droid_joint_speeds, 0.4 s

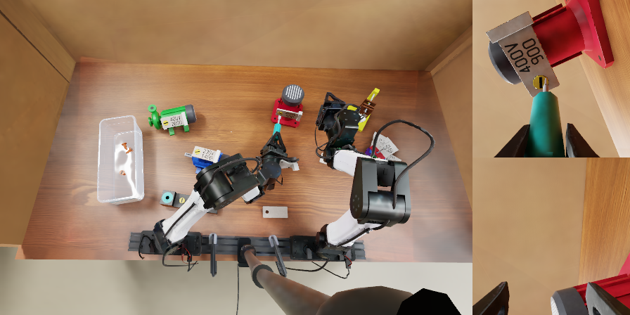R joints -4 100 40 46 -7 91, 477 -263 166, 97 4 -25, -25 5 -97, 53. L joints -58 134 53 77 -45 111, 372 -97 94, 98 -19 -6, 2 39 -92, 22. Camera -37 23 930, 36 2 -93, 4 -100 -1

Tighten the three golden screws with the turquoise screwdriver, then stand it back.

[0.00, 0.00, 0.00, 0.00, 0.00, 0.00, 0.43, 0.00, -0.01, 0.00, -0.02, 0.00, 0.00, 1.00]
